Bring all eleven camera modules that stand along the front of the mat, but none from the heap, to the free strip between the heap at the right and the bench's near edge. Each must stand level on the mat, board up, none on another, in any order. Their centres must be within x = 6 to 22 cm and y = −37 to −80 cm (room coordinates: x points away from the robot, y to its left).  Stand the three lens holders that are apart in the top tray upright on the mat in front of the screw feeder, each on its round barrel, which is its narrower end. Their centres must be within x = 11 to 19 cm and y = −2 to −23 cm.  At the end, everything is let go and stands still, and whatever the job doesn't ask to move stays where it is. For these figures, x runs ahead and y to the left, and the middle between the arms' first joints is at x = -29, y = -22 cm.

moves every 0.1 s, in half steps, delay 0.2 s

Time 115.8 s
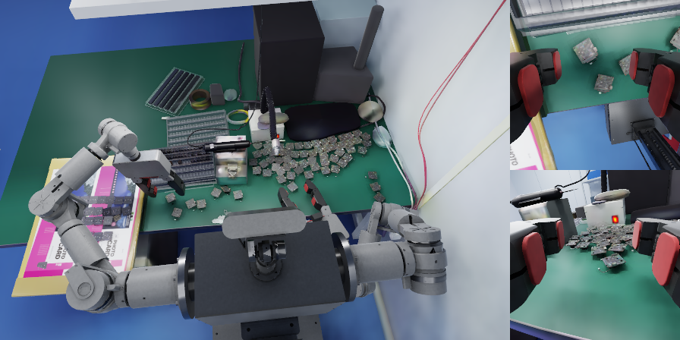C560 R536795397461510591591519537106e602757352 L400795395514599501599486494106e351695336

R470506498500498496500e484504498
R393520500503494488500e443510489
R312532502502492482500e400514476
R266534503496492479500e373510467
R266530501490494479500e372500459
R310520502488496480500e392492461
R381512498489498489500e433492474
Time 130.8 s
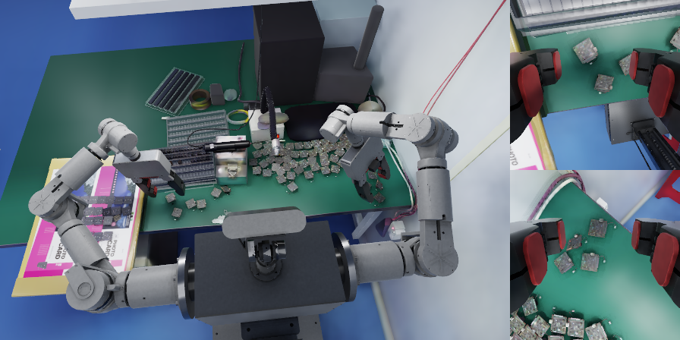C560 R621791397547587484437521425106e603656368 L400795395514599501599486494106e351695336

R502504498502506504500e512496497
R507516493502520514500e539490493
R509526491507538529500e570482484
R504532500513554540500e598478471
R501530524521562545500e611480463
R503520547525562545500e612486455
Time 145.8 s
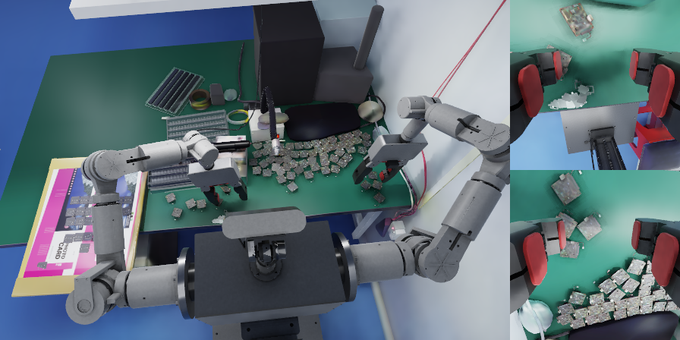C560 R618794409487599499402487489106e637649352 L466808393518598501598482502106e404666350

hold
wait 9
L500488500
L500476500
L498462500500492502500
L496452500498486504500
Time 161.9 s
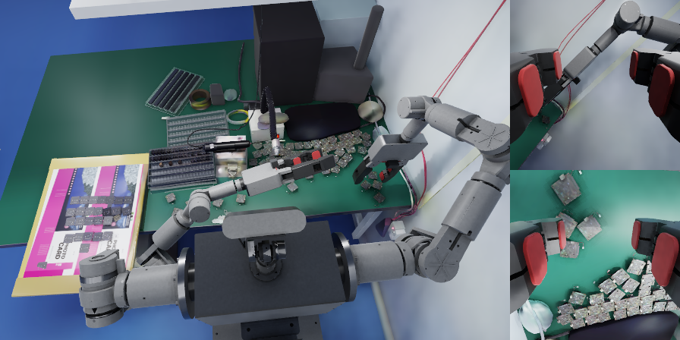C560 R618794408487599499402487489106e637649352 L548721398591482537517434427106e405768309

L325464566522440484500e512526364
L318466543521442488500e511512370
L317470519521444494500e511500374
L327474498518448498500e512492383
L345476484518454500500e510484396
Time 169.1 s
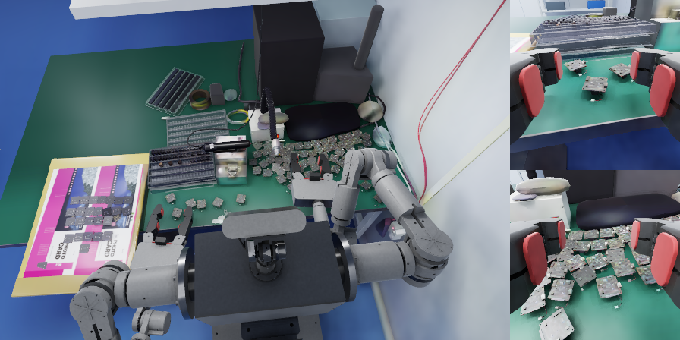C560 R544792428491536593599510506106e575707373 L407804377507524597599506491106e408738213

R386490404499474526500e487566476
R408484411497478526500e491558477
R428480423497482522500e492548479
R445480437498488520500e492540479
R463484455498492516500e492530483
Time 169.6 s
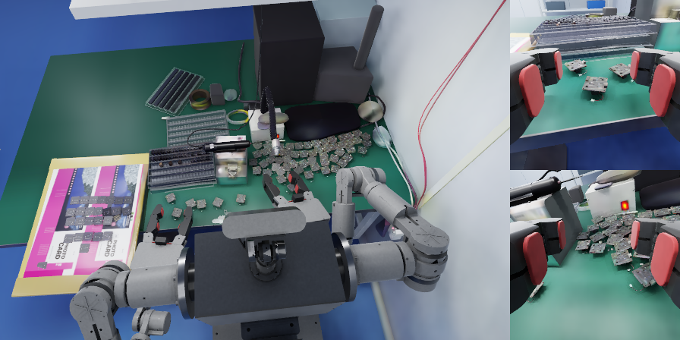C560 R516790405463531587591530528106e571723368 L407804377507524597599506491106e408738213

R479490473499496508500e495518489
R491496489e496508496
R498498498
hold
hold
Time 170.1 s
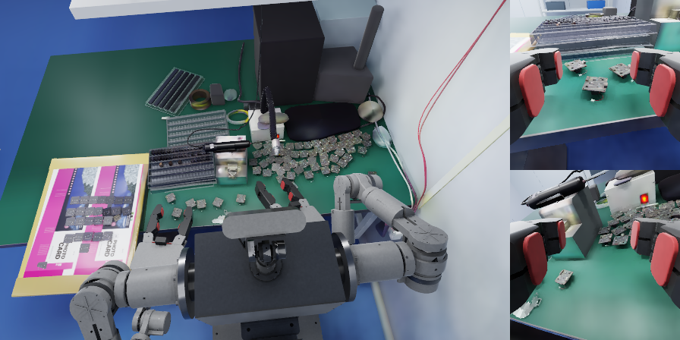C560 R511788398457529586588537531106e571728365 L407804377507524597599506491106e408738213

hold
R494498499500498504500e502500500
R479496506501496508500e507498505
R458492511503492512500e513494510
R442484515504486519500e520490514
R425476517506480521500e526486517
R414468514510474521500e530482520
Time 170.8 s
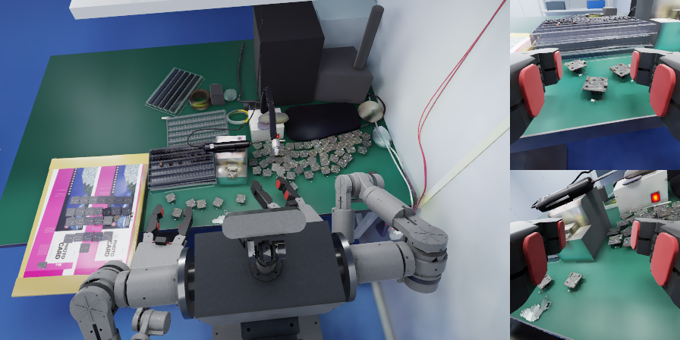C560 R503786400449524583582544537106e573727367 L407804377507524597599506491106e408738213

R407464505512468520500e534480520
R406462495514462516500e538476523
R412470482519456508500e540474521
R423482469524454501500e542474521
R438502459525452493500e542474519
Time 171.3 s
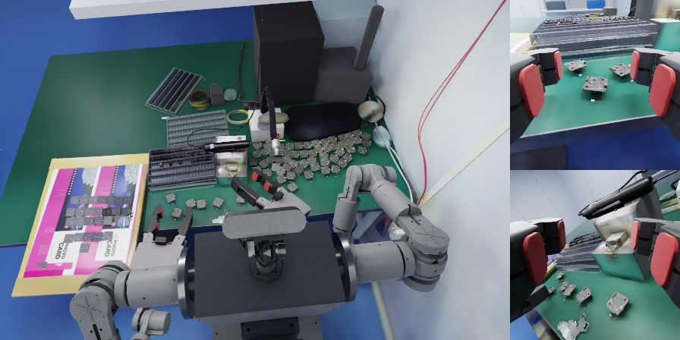C560 R479777401423505564558548566106e582722372 L407804377507524597599506491106e408738213

R460526459526454485500e540470517
R482548462529458479500e539472515
R505572470527462473500e537474512
R524582483526468471500e535472510
R537584496524474471500e531476508
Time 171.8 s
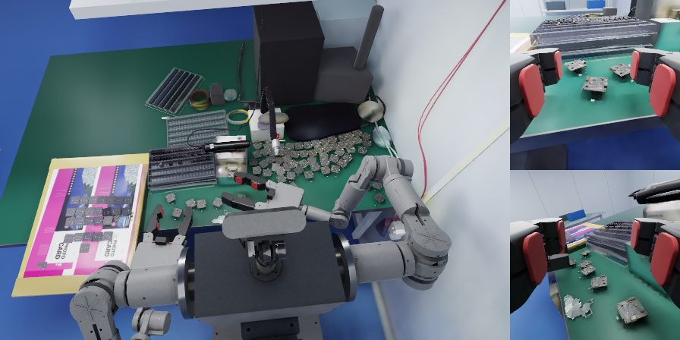C560 R470786391405507530531522593106e592715376 L407804377507524597599506491106e408738213

R541576507519480472500e525478507
R537558508514486480500e518484504
R523534507509492489500e510494501
R510512503502498496500e504498500
hold
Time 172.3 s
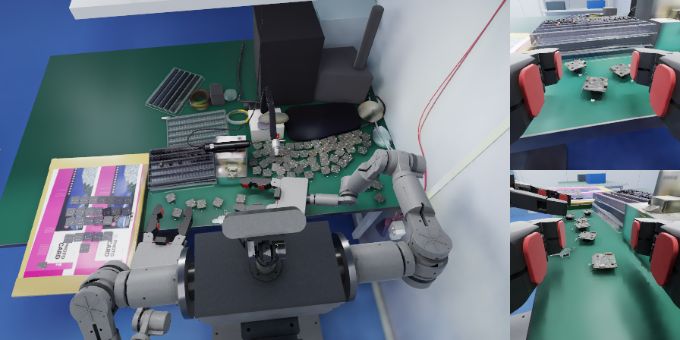C560 R479802393404523517518501598106e598710378 L407804377507524597599506491106e408738213

hold
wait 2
R498508502500504500500
R496516504500506500500
R498516504500508500500
R498514504500508500500
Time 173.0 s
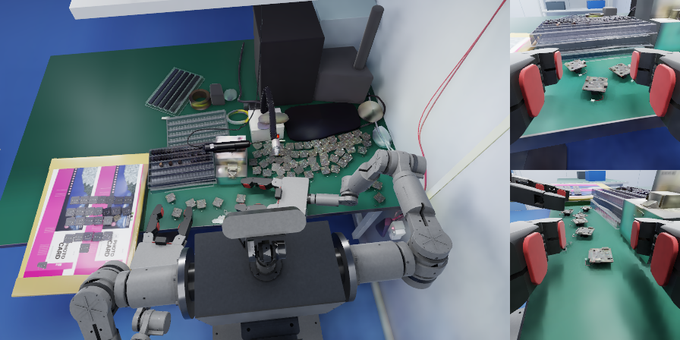C560 R479804393405523519520501598106e599711378 L407804377507524597599506491106e408738213

R497512506500506500500
R500512502
R500512500
R500510500
R500508500
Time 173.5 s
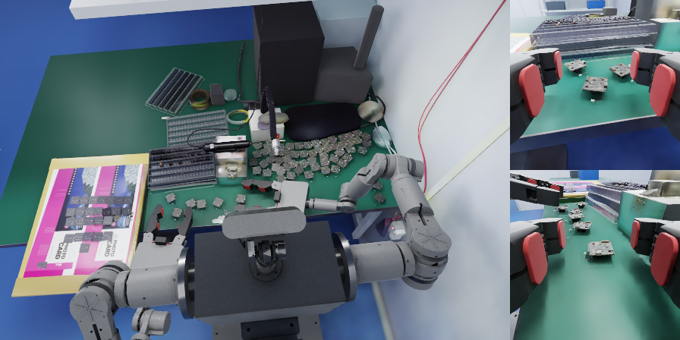C560 R479808394406524523524501597106e599715377 L407804377507524597599506491106e408738213

R500508498
R500506498
R500506500
R500506500
R498506500
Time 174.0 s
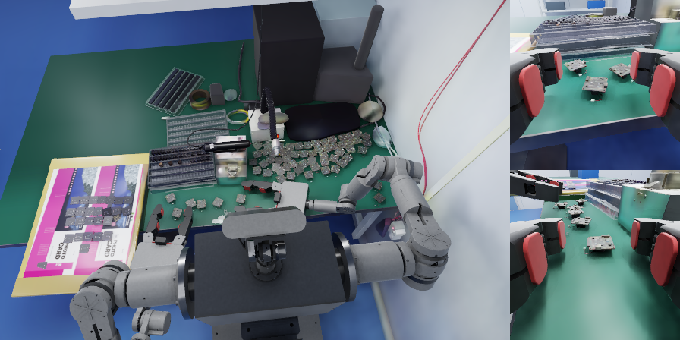C560 R479810394406524523524501597106e598717376 L407804377507524597599506491106e408738213

R498504500
R500504500
R500504500
R500504500
R500504500
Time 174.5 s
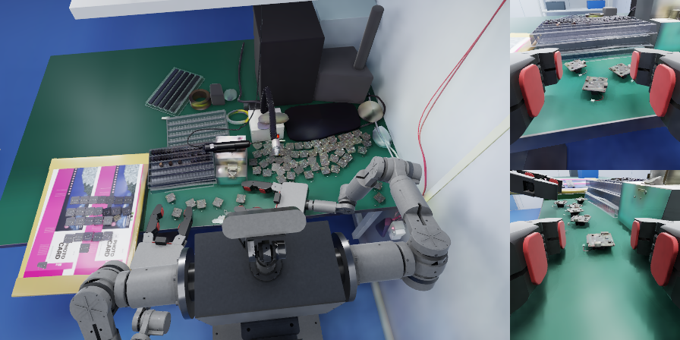C560 R479811394406524523524501597106e598718376 L407804377507524597599506491106e408738213

R500506500
R500504500
R500504500
R500504500
R500504498
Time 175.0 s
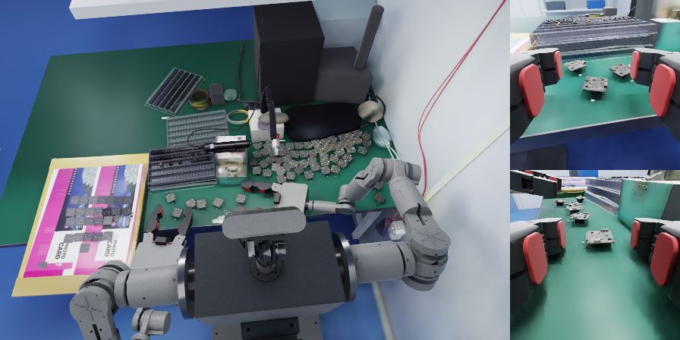C560 R479813394406524523524501597106e598719376 L407804377507524597599506491106e408738213

hold
hold
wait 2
R500500502500500500472
R500500502500500500472
R500500502
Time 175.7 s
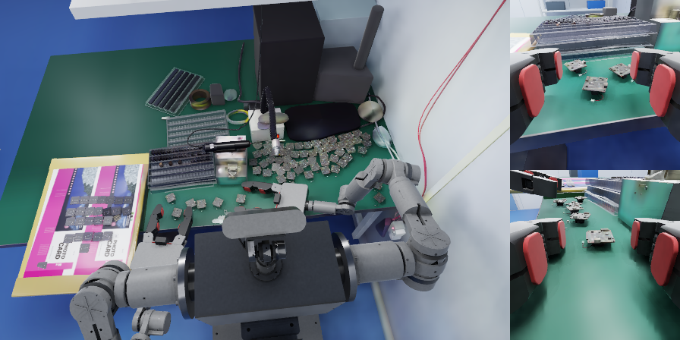C560 R479813394406523523524501597073e598720376 L407804377507524597599506491106e408738213

R500498504500500500517
R500500502500500500460
R500500500500500500460
R500500500500500500465
R500502502500500500479
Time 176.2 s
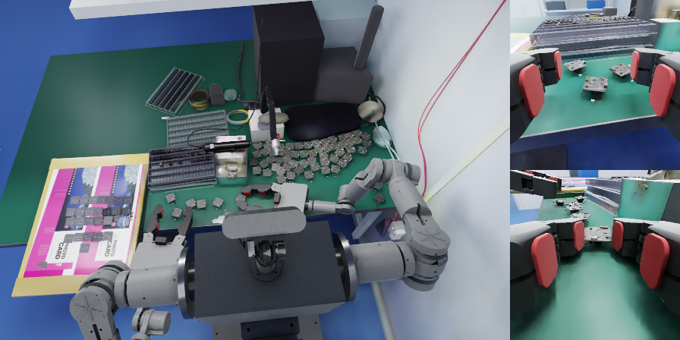C560 R479813394406523523524501597024e598720376 L407804377507524597599506491106e408738213

R502502502500500500489
R500500500500500500491
R500502500500500500493
R500502500500500500493
R500474500500500500493
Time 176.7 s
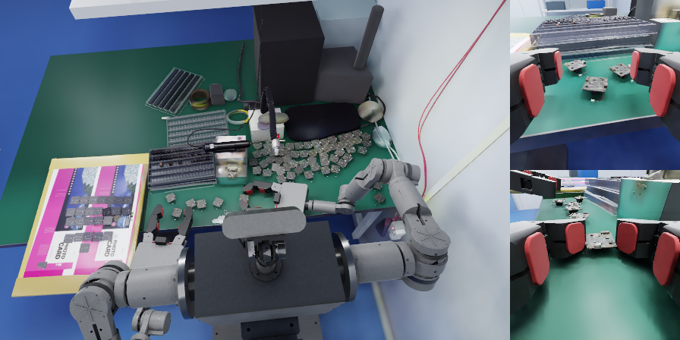C560 R479813395406523523524501597018e598718376 L407804377507524597599506491106e408738213

R500446500
R500434502
R500432502
R500460502
R500490502
hold
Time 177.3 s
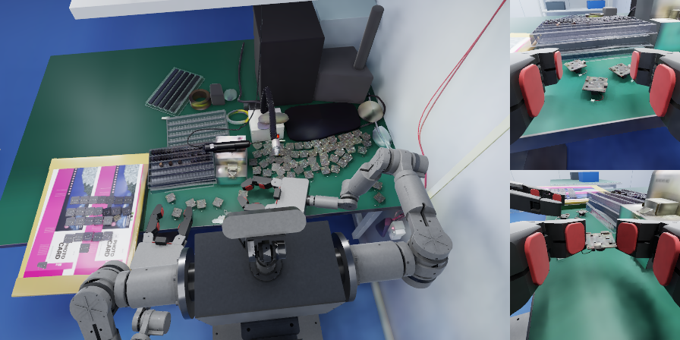C560 R478798394405523523524501597018e600708378 L407804377507524597599506491106e408738213

hold
hold
R498500500500500498494e498492500
R492498497505496495494e494478501
R483494492509490489494e486458502
R478492485512486481494e480434502
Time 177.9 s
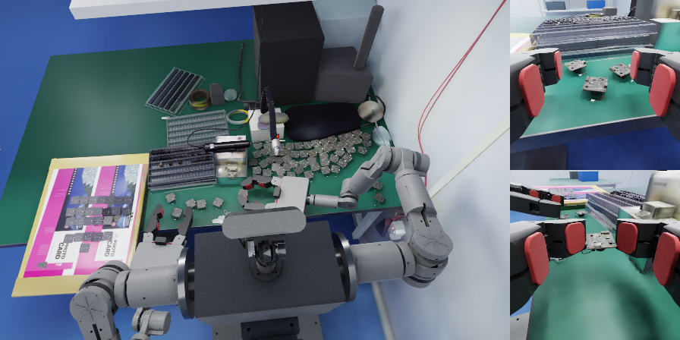C560 R478799394406526522522498598018e598701378 L407804377507524597599506491106e408738213

R478494477515484476494e474418499
R485496474520482470494e471406491
R497498473526478467494e466392482
R513502473529474461494e463384472
R535508474531474455494e463376457
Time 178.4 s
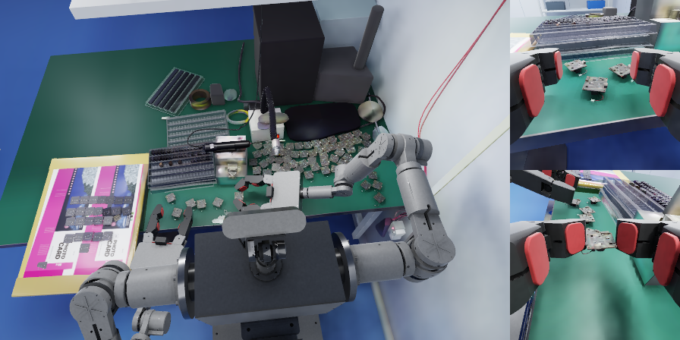C560 R474798389411544513505480598018e592683376 L407804377507524597599506491106e408738213

R565518481534476450494e462380445
R590518490536476448494e462382431
R614516505539476444494e463390419
R634506522541478444494e466398409
R655498538541482444494e469410404
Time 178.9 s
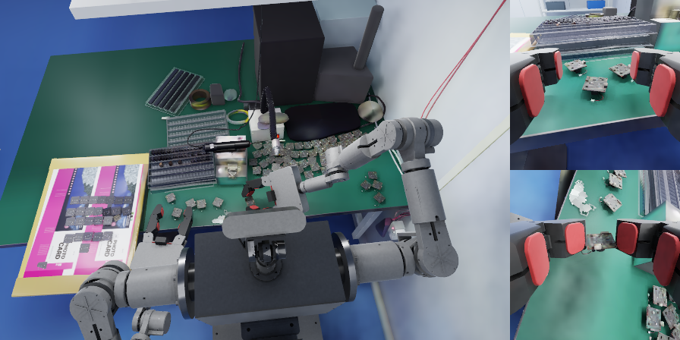C560 R492802384437576515468457585017e583653361 L407804377507524597599506491106e408738213

R660484545539486446494e469424402
R663472551537490446494e473436402
R653462550532494451494e478452411
R641454551529494457494e481464421
R618454542524496465494e480474429
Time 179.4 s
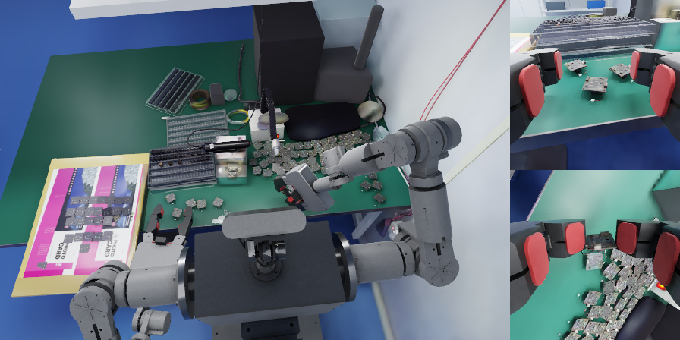C560 R537796396479589540434457561017e575634337 L407804377507524597599506491106e408738213

R583462528517502478494e484484448
R550476518510500487494e493490471
R519490508505498495494e497496490
R504498500
hold
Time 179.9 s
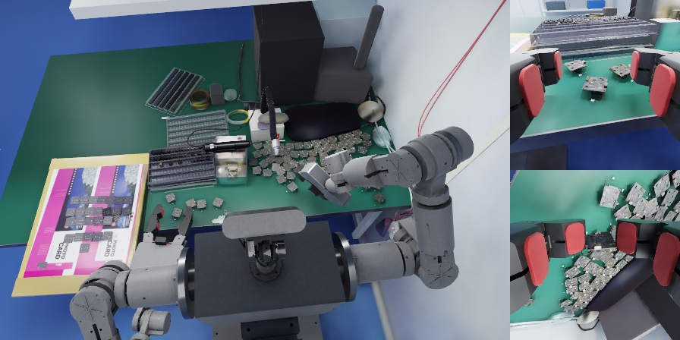C560 R552790402491587549428461557017e573629327 L407804377507524597599506491106e408738213

hold
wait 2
R506502501500500498494e511500511
R516506502501500494494e510502517
R531510508499498488494e502506518
R547516512500496482494e499512524
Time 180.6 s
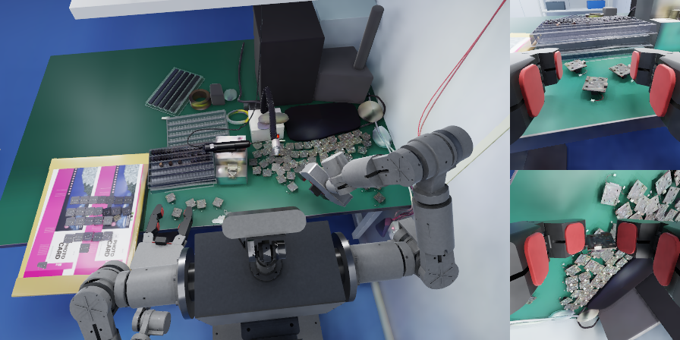C560 R554791402493587550426462556017e573630328 L407804377507524597599506491106e408738213

R563520515503496478494e496518534
R576518521503492472494e495522540
R580518521502490468494e495526544
R586516526502488464494e494532550
R589512529502488462494e494538554
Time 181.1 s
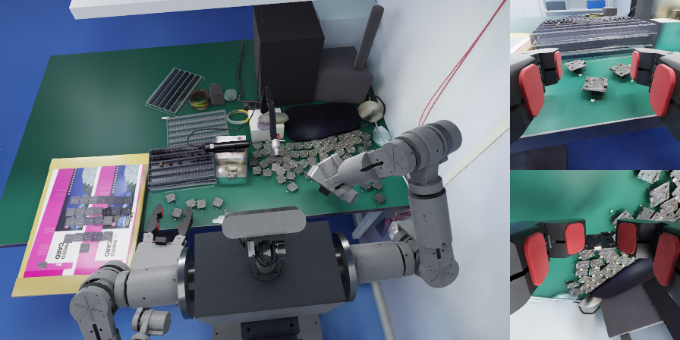C560 R571795406510586551416480551017e573635337 L407804377507524597599506491106e408738213

R591506535503486458494e493544556
R590498539505484456494e493550558
R584492540505484456494e495554556
R577484543505484456494e496560554
R569478544507482457495e496562552
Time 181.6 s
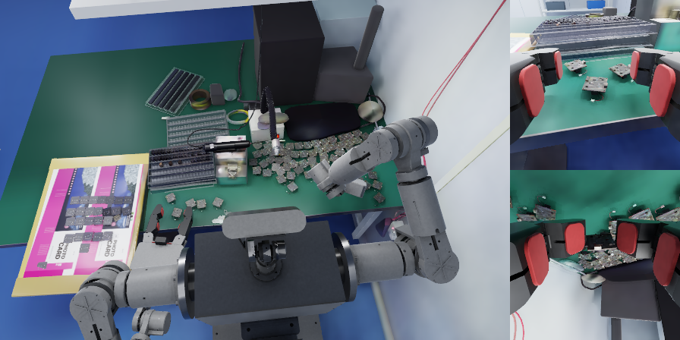C560 R595796416534575557409513539017e572647352 L407804377507524597599506491106e408738213

R559472545507482457495e496570550
R547466544507482457495e497570544
R540462539507484457495e495574540
R530460534507484459495e498576536
R521458529509486461495e498576530
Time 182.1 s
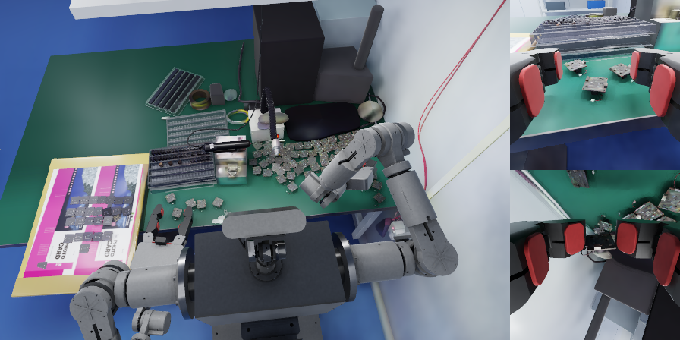C560 R610788428551553568416547527017e570665364 L407804377507524597599506491106e408738213

R513456524510488463495e497576526
R508456517510488465495e500574520
R501456510508490469495e500568516
R498456504507492471495e501564512
R494456501509492473495e499562508
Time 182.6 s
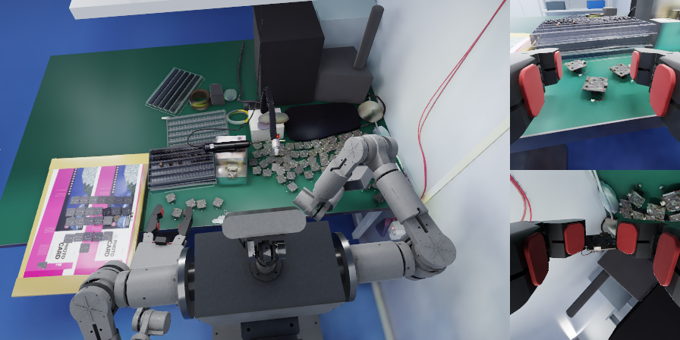C560 R613776433556529578433571522017e570684371 L407804377507524597599506491106e408738213

R494462497509494475495e498558504
R493466493507496479495e498550502
R495472489506496483495e502542500
R495478491506496487495e500534500
R495484493503498490495e500524500
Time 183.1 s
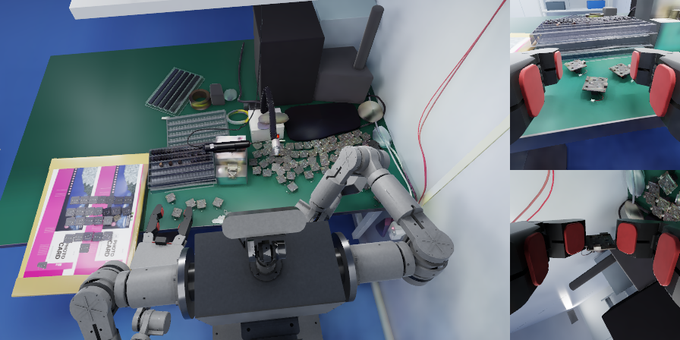C560 R612766432556511582448582525016e570697372 L407804377507524597599506491106e408738213

R496490496e500512500
R498496498e500504500
hold
hold
hold
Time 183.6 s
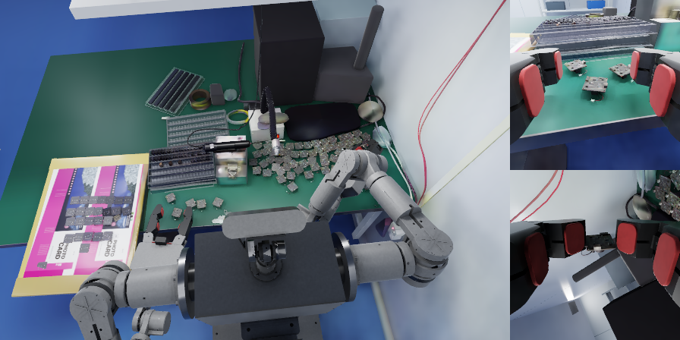C560 R611764432556507583451583526016e570702372 L407804377507524597599506491106e408738213

hold
R504502498500500498495e498506500
R513510493497500492495e498514498
R522520486492498485495e498524496
R530528481486496478495e500534496
R539534474483496472495e501546492
R548540469482494466495e499556488
